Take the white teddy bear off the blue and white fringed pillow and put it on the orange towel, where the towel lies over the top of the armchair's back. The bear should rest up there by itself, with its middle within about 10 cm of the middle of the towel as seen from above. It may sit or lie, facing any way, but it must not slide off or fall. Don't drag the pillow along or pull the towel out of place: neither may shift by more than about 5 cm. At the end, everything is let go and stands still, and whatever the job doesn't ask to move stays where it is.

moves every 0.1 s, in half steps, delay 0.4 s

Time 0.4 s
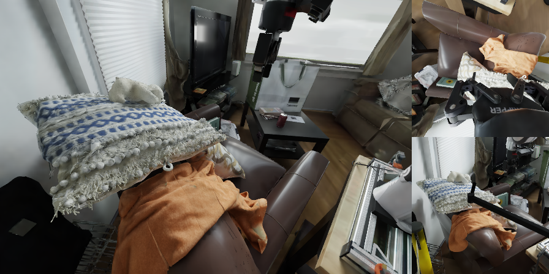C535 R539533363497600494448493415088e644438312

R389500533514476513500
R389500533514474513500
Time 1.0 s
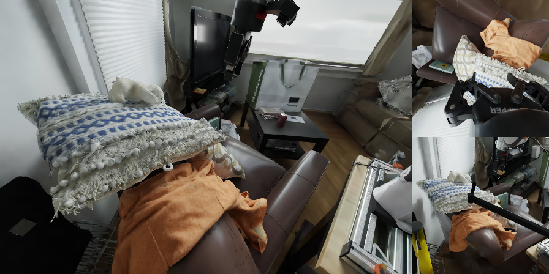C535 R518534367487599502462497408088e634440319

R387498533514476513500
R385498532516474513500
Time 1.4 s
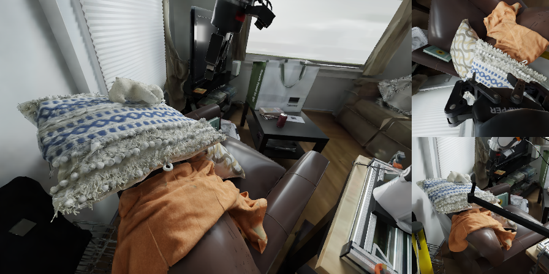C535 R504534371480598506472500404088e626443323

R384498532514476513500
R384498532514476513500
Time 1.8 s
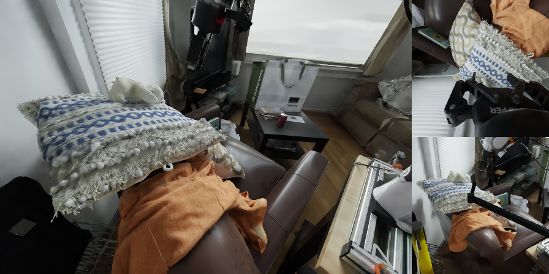C535 R492534373473596509482504402088e619446327

R381498533515474515500
R388498531516476513500
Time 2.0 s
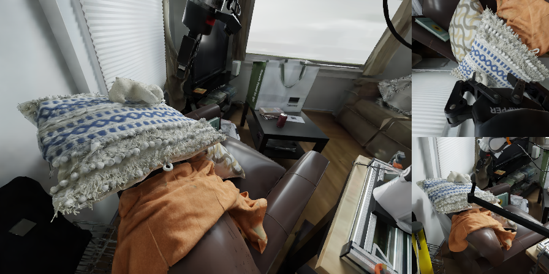C535 R483534375469595511488507401088e614449330

R411496525512482511500
R420496523510484510500
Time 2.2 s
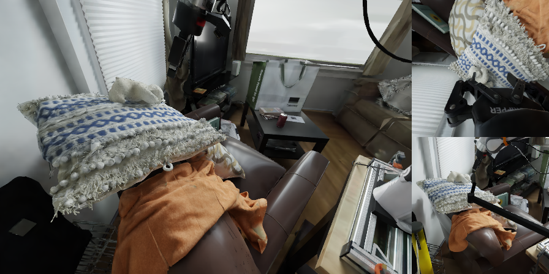C535 R476535377465593511493509401088e610452332

R429494520508486510500
R435492520509486508500
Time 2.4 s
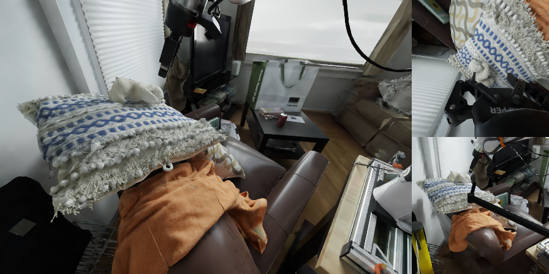C535 R469535378461591512498512401088e606456334

R441492519509488508500
R447492518509490508500
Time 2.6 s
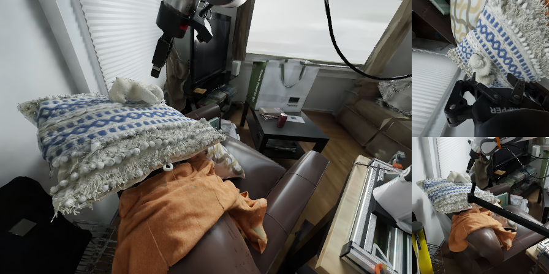C535 R463535379459590513502515401088e602459336

R454494515507490505500
R458494514507492505500
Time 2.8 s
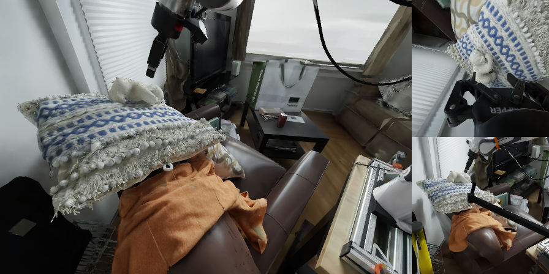C535 R460535380457590513504516401088e601461337

R463494513507492505500
R465494513507492505500
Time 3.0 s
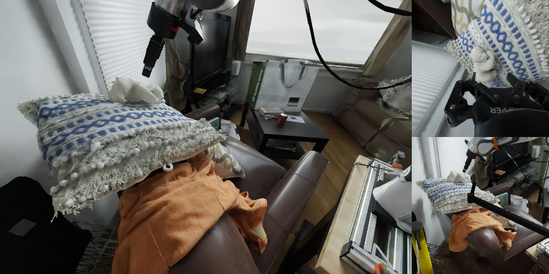C535 R456535381455589513506517402088e598464338

R465492511507492505500
R471492511505494505500
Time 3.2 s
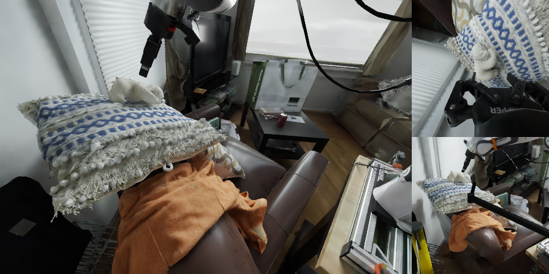C535 R454535381454588513507518402088e597465338

R476492509505494503500
R482494509505496503500
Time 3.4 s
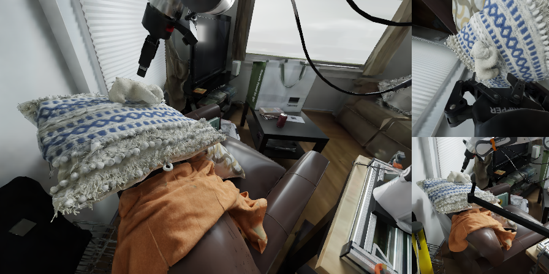C535 R452536382454588513508519402088e596466339

R484494507505496503500
R486494507504496503500
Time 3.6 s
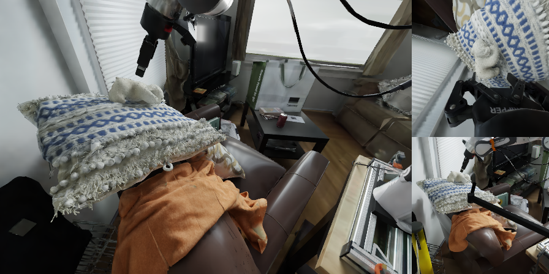C535 R451536382453587513509519402088e595467339

R486492507
R489494506
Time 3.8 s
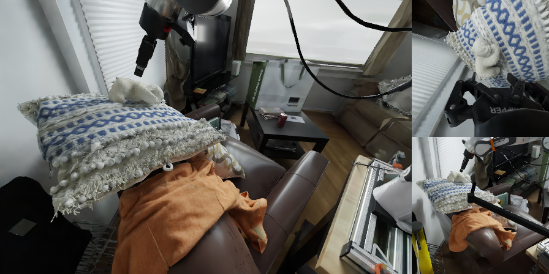C535 R450535382452587513510519402088e595468339

R493496505
R495500503
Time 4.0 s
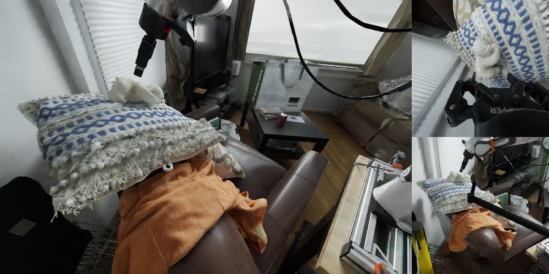C535 R450535382452587513510520402088e594468339

hold
hold
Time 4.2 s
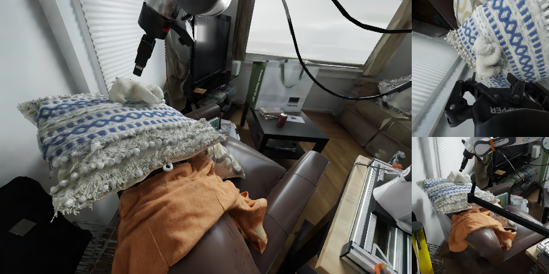C535 R449535383452587513511521403088e594469340

hold
hold
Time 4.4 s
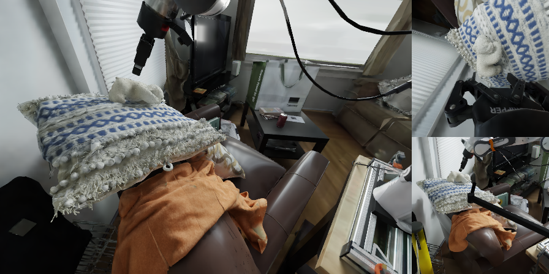C535 R449535383451586513511521403088e594469340

hold
hold
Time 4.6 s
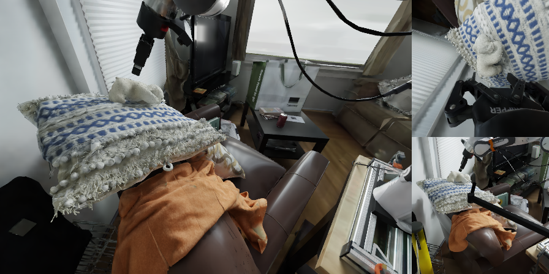C535 R448535383451586513511521403088e593470340

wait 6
R491520504506492499500
R477542512513484498500
R464564517517478497500
R449578520520474500500
R445576520516480501500
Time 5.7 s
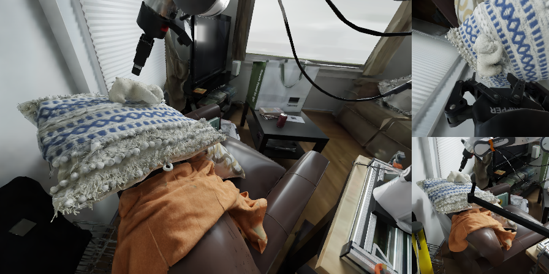C535 R448535383451586513512522403088e593470340

R442570517510486502500
R447556512506492501500
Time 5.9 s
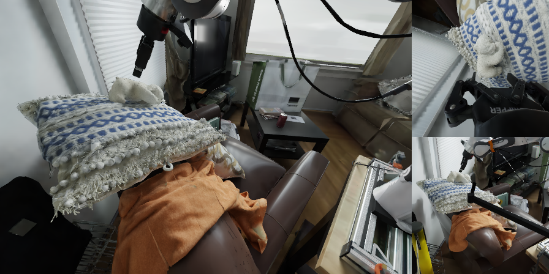C535 R448537384451586514516524404088e593471341

R447546510504496503500
R452542507
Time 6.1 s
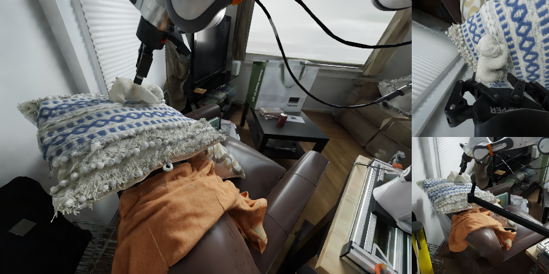C535 R446543386451586515522528407088e590475342

R456542507
R467530504
